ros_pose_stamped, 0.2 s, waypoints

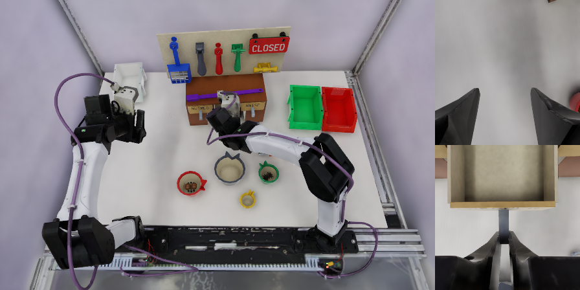R 372 3 102, 77 4 -64, 6 -100 0, 10. L 312 306 201, 68 -19 -71, -26 -97 1, 57. Camera -166 14 957, 49 3 -87, 1 -100 -3
right_pose: {position: {x: 0.3716, y: 0.0030, z: 0.1020}, orientation: {x: -0.906, y: -0.026, z: -0.423, w: 0.012}}
right_gripper: {position: 0.0099}
left_pose: {position: {x: 0.3119, y: 0.3059, z: 0.2008}, orientation: {x: 0.916, y: -0.120, z: 0.378, w: 0.053}}
left_gripper: {position: 0.0574}

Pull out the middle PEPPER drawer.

right_pose: {position: {x: 0.3487, y: 0.0008, z: 0.1051}, orientation: {x: -0.906, y: -0.025, z: -0.422, w: 0.014}}
right_gripper: {position: 0.0000}
left_pose: {position: {x: 0.3121, y: 0.3064, z: 0.2007}, orientation: {x: 0.915, y: -0.125, z: 0.379, w: 0.052}}
left_gripper: {position: 0.0578}
